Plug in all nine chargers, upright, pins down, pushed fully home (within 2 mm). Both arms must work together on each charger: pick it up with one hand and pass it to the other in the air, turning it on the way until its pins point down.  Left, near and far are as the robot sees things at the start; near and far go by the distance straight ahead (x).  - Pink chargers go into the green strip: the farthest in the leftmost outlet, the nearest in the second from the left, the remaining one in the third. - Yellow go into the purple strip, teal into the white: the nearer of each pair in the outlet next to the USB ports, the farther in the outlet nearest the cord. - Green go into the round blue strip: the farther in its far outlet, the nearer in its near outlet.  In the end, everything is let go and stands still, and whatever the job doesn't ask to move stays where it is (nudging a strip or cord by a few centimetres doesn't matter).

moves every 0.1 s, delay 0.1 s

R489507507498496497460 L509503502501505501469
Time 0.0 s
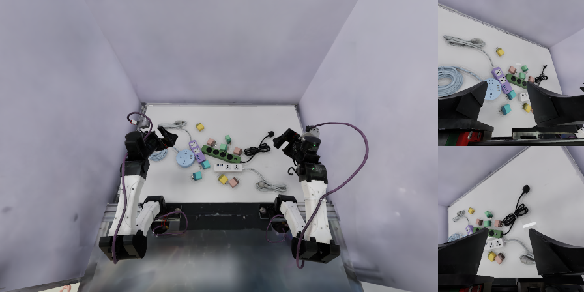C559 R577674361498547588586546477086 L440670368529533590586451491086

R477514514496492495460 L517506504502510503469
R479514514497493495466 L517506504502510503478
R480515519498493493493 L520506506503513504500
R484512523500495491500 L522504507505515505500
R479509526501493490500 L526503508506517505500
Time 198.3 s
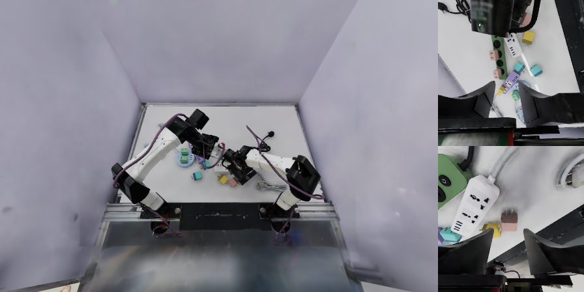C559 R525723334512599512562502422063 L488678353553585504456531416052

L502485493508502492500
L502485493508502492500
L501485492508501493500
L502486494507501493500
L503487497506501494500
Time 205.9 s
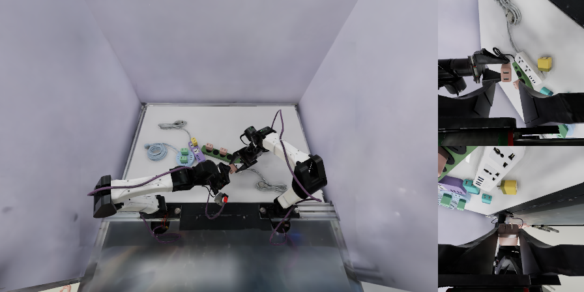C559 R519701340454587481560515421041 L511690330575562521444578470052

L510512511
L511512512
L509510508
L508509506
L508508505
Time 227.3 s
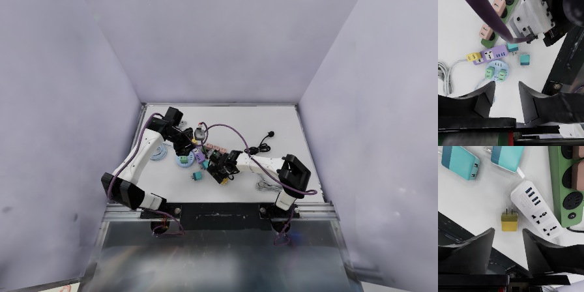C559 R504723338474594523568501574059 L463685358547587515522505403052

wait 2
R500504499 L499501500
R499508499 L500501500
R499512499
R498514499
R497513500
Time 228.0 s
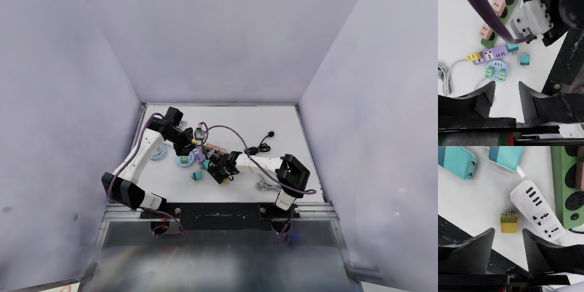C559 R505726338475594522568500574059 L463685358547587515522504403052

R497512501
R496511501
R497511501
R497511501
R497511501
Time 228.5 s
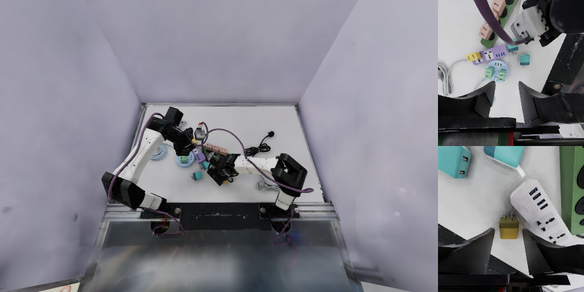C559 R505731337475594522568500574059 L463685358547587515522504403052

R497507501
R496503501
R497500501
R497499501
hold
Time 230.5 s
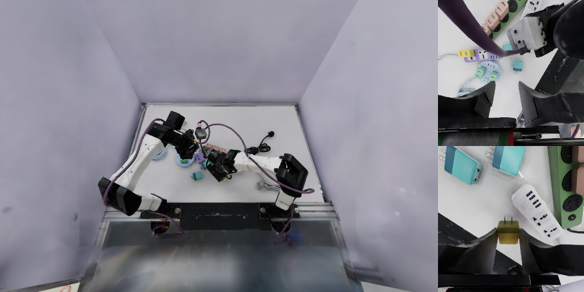C559 R502719339475594522570502571041 L467686353549585521545497411052

R505468502481521504490 L512493502503470490500
R508482499478522502490 L513492504504469490500
R507491496476522501490 L513491505504468490500
R503491497476522502490 L513491506504468490500
R500487498477522504490 L512492506504467489500
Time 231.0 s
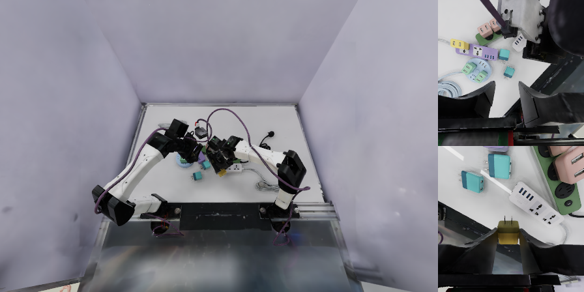C559 R502711342476597510586516549041 L472686350547581534570490429052

R499485499478522505490 L511492507504467489500
R498484498478522506490 L511491507504466488500
R498484498478522506490 L511490507504466488500
R497484498477522506490 L511490507505466488500
R496483499477523506490 L511490507505466488500
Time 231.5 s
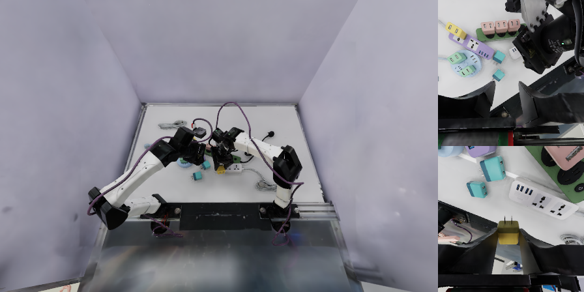C559 R501709344472596496594528519041 L477686347540579547588481456052

R495483499477523506490 L510490508505466488500
R496482499477523506490 L509489508505465488500
R495481499477523506490 L508490508505465488500
R495481500477523507490 L508491508505464488500
R494480500477523507490 L507492507504464489500
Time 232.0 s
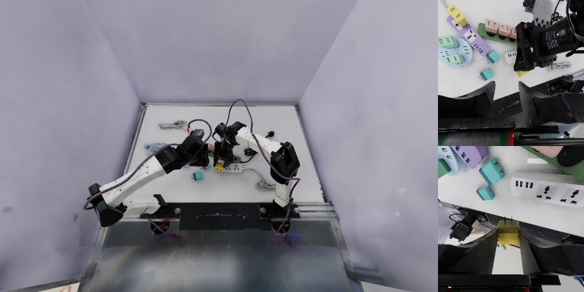C559 R500706346465592485593533486041 L483685344531575558595471486052

R494480501477523507490 L506493507503464490500
R494480501477523507490 L506492507503464490500
R494479501477523508490 L506487508504464489500
R494480501477522508490 L505486508505466489500
R496483500481517507490 L501487509506472492500
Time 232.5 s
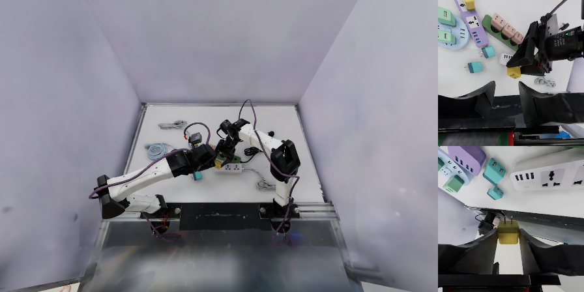C559 R498703348455586477584532455041 L488686341517575563591463520052

R496485499483515506490 L499488508506475494500
R497487498484514506490 L499488508506477495500
R497488499483514506490 L500488507506478495500
R498487500483515506490 L501489506505478495500
R498485501483515507490 L500490505505478495500
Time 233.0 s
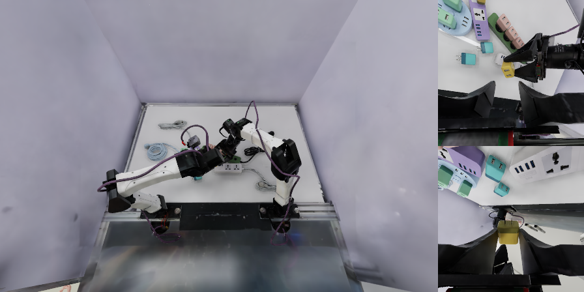C559 R496701349448581473574526437041 L491685340506576565581458541052

R499486499487511506490 L498490507506483496500
R500486498490507506490 L495490508507488498500
R500486497494504506490 L492490509507492500500
R501487497495503506490 L493490509507495501500
R502487497496502505490 L495490509507496501500
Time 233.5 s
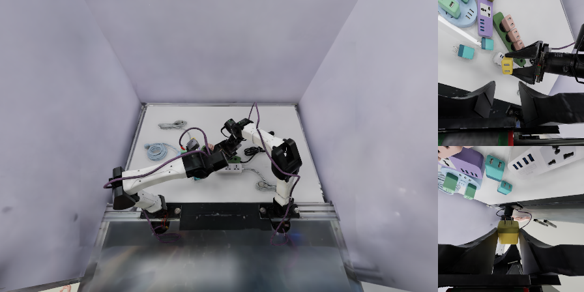C559 R495701350445579472567522429041 L492685340501576565573455551052

R502487497496502505490 L496490509507497501500
R502487497497501505490 L497490508506498501500
R502489496498500504490 L497493506505499501500
R501491496 L498496504503499501500
R501494496 L499499502
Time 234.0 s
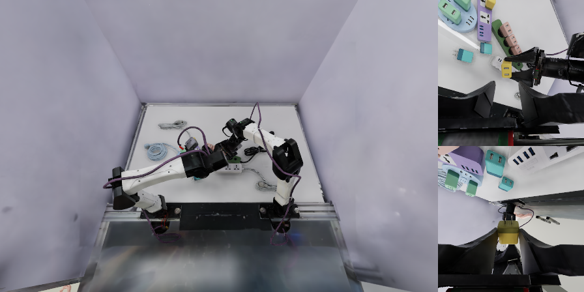C559 R496698350441575470565523427041 L491682342499572569572452551052

R501499498
R501501499
R501502499
R501502500
R500502500
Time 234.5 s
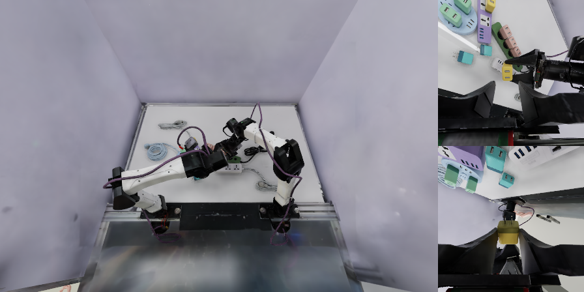C559 R496697349440574470565523427041 L490682342499571570572452551052

R500502500
R500502501
R500502501
R500502501
R500502501
R500502501
R500502501
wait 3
R500501500 L502506502
L503511506501500500500
L505517508
L507522509501500500500
L504520508
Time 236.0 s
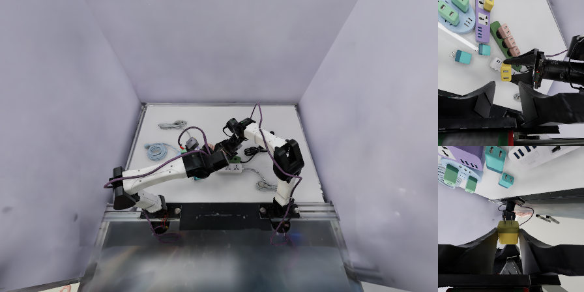C559 R496697349441575470565523428041 L492684343499571570571451550052

L503519509
L502516510
L501518510
L500516508
L500516506
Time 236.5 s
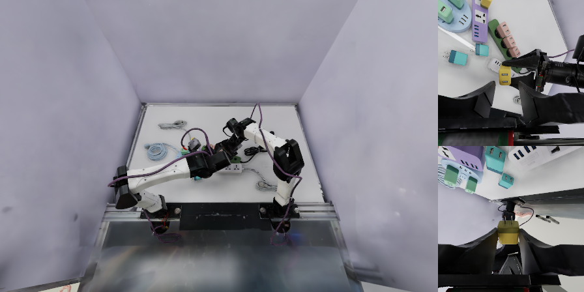C559 R496697349441575470565523428041 L494688345499571571571450550052

L500515506
L499517507
L499518507
L499516506
L498513504
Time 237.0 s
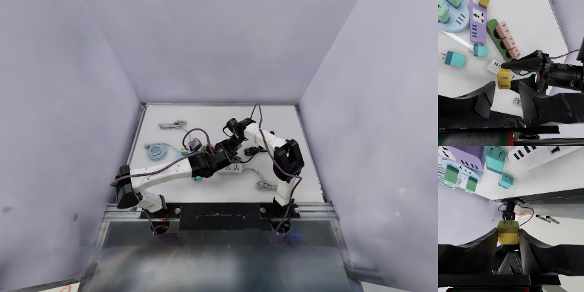C559 R496697349441575470565523428041 L495690347499570571571450550052

L498511503
L497511502
L496511502
L496511501
L496509501
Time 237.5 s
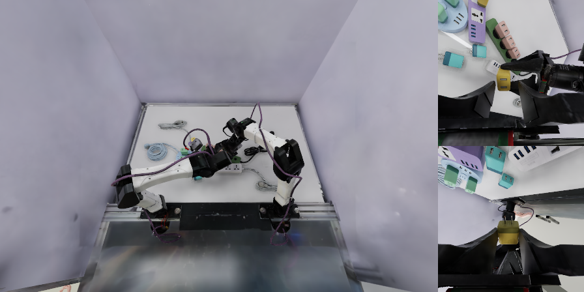C559 R496697349441575470565523428041 L494692348499571571571451550052

L499504500
hold
hold
hold
hold
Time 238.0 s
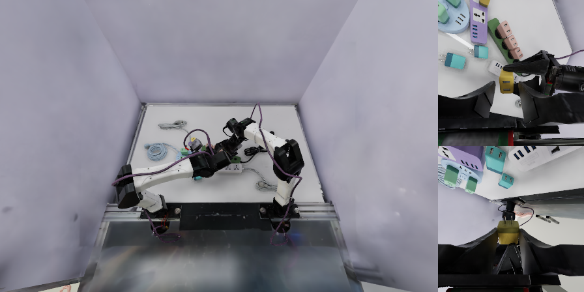C559 R496697349441575470565523428041 L494693348499571571572451550052

hold
L499500500500500500460
L499500500500500500460
L499500500500500500460
L498500500500500500475
L498500500500500500475
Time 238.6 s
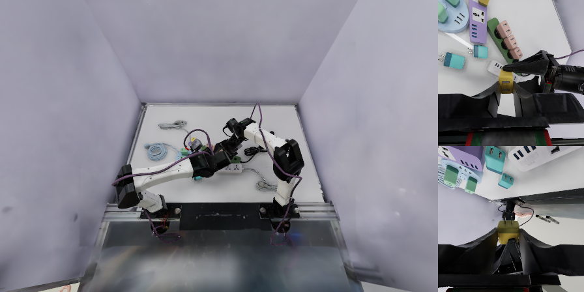C559 R496697349441575470565523428041 L495693348499571571572451550026

L498500499500500500475
hold
L498499499
L498499499
L498499499
L498499499
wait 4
R500499500499500501523
R500499500500500501523
R500499500500500501522
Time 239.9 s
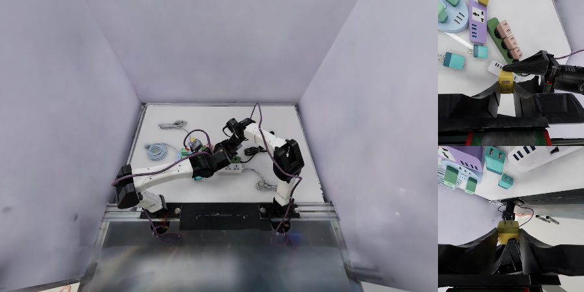C559 R496697349441575470565523428061 L494694347499571570572452550026

L501498501
L503497502
L503497502
L503497502
R505496502 L503498501
R509492505501501498500 L503499501
R516484508 L503499501
R521476511 L503499501
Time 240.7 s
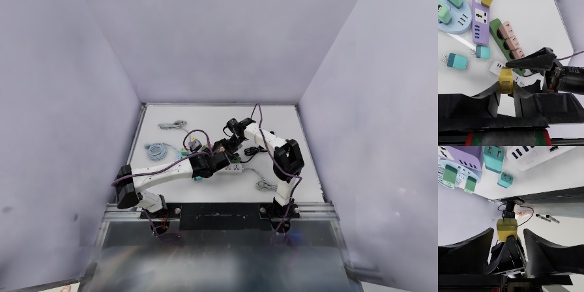C559 R497696349441575469565521427063 L493694347498571570572452550026

R530471510502502501500 L496501509497501501490
R537472505501504502500 L489504518494503504490
R538477497499505503500 L481506529490504506490
R535480491499505504500 L479507533487507508490
R528486487499504504500 L484506529487509507490
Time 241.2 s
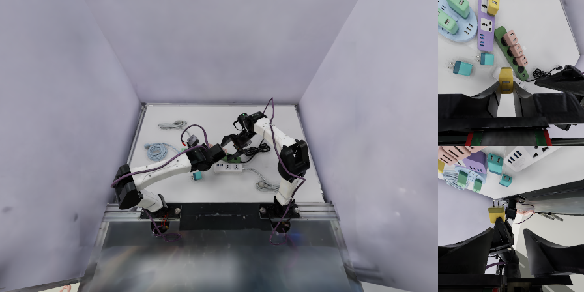C559 R509689353438574473559521422063 L486696355493576564573460555026

R523491488499503504500 L488505530486511507490
R520492491499503504500 L489509530485512509490
R519493493499503504500 L486512532484512510490
R514493494500502503500 L483513532482511511490
R508493495 L480513530482512511490
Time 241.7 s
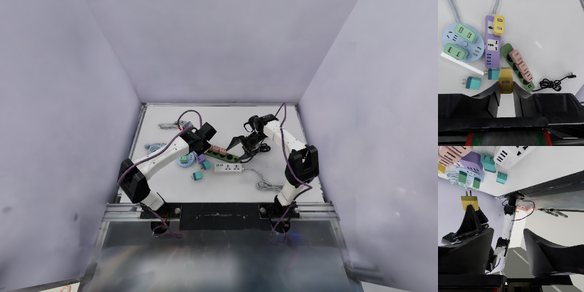C559 R517688350434571474553519418063 L477697370490585552579475556026

R503493496 L483511525483511509490
R502494496 L483512522484511509490
R502495496 L483511521483510509490
R502495497 L488514517486509507490
R502495497 L491517511488507506490
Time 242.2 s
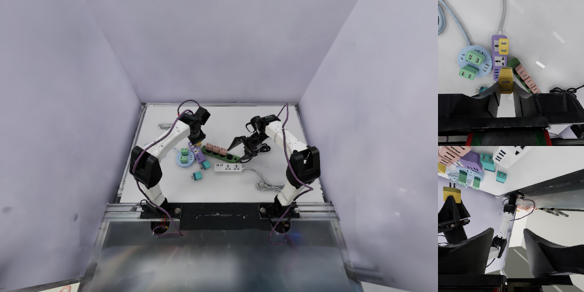C559 R518687350434570474553520418063 L469700382485591539585492552026

R502497498 L496523500491505504490
L501523498494504502490
L503525499496503501490
L503528500497502501490
L504527500497501500490
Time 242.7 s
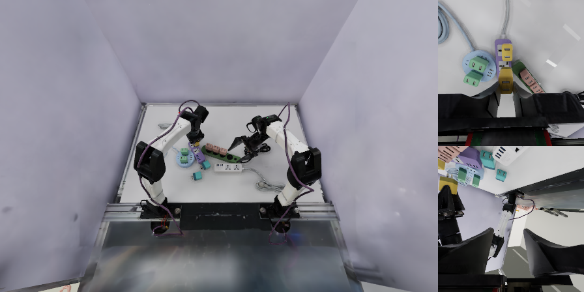C559 R518686349433570475554522418063 L467705382483592534587498549026

L505521502
L505519503
L504519502
L503521501
L503523500
